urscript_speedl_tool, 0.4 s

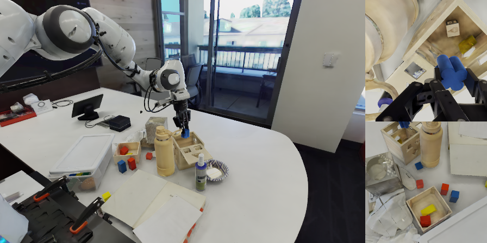R 0 456 805, 14 98 -16, 50 7 86, 38. Camera 658, -1 45 89, 100 2 0

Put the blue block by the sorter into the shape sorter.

speedl(in_tool([0.001, 0.004, 0.058, 0.00, 0.00, 0.00]), a=5)
rq_move(255)
